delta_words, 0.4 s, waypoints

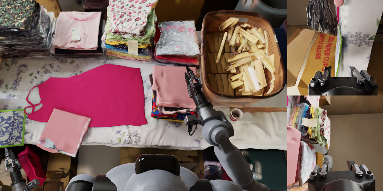R 191 872 520, -28 10 96, -3 -100 9, 46. L -692 1241 260, -47 0 88, 0 100 0, 43. Camera 1248, 1 91 42, 100 -1 0

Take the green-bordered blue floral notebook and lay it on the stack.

R right 0 tipaway 0 open 1 L left 15 down 2 away 27 tipaway 0 close 3
